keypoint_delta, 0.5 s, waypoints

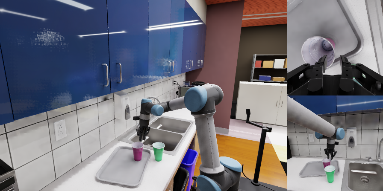R -8 587 1137, -10 99 -10, 69 14 71, 29. Camera 746, 0 22 98, 100 0 0

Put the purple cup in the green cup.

R493564495503501502497500496
